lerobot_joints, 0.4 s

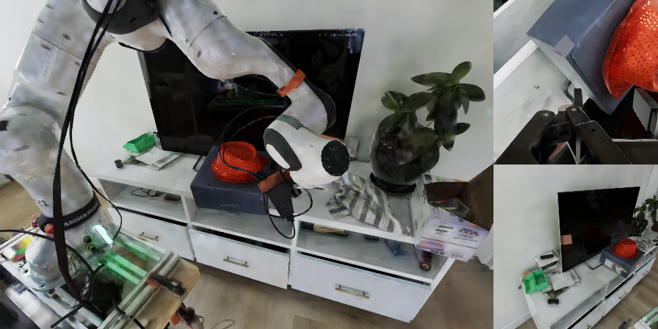R joints -33 40 -32 -107 66 99 -78, 405 -389 424, 48 58 -66, 18 68 72, 52. Camera -174 -631 906, 71 42 -56, 48 -88 -5
{"j1.pos": -32.6, "j2.pos": 40.3, "j3.pos": -31.9, "j4.pos": -106.9, "j5.pos": 66.3, "j6.pos": 98.8, "j7.pos": -77.5, "grip.pos": 60}

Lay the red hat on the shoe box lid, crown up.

{"j1.pos": -33.8, "j2.pos": 41.4, "j3.pos": -31.9, "j4.pos": -104.5, "j5.pos": 65.7, "j6.pos": 97.3, "j7.pos": -75.9, "grip.pos": 60}
